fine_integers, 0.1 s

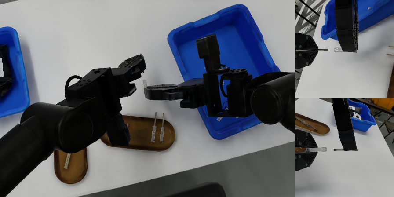R 440 -59 108, 33 70 -63, 22 -70 -67, 8. L 515 -51 143, 47 -51 -72, 27 86 -43, 2. Camera 255 -4 1021, 18 -5 -98, -25 -97 0
44033,-5927,10826,-22981,-965,-5134,800,51521,-5113,14291,1884,24909,-6796,243

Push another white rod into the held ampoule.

44044,-5920,10839,-22992,-960,-5127,0,51019,-5076,14099,1814,24912,-6824,0
